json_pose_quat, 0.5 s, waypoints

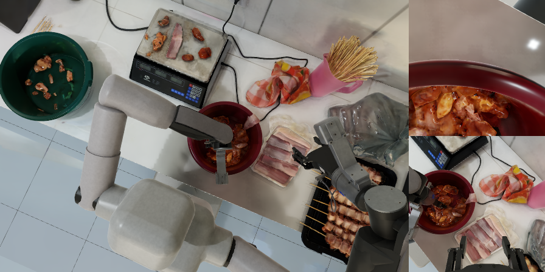R 343 -273 408, 39 35 -85, 73 -68 6, 55. L 294 -55 22, 0 0 -100, -46 89 0, 47. Camera 190 -41 1078, 11 4 -99, 38 -93 0
{"right": {"position": [0.343, -0.273, 0.408], "rotation": [0.080, -0.878, -0.394, -0.261], "gripper": 0.055}, "left": {"position": [0.294, -0.055, 0.022], "rotation": [0.002, -0.234, 0.972, 0.000], "gripper": 0.047}}

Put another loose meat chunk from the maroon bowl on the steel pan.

{"right": {"rotation": [0.080, -0.878, -0.393, -0.260], "gripper": 0.056}, "left": {"position": [0.322, -0.001, 0.168], "rotation": [0.007, -0.426, 0.902, -0.064], "gripper": 0.044}}
